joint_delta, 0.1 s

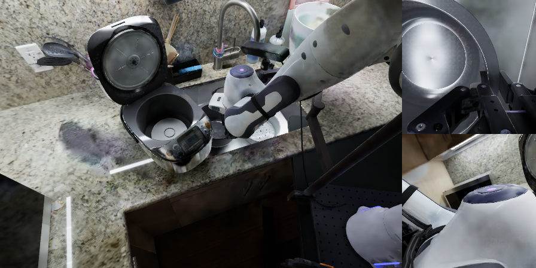R joints -33 33 -3 -123 3 157 -70, 448 -337 122, 0 0 -100, -50 87 0, 15. Camera 503 154 876, 7 -54 -84, -99 -13 0

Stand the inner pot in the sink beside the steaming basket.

R512484499459499530510485
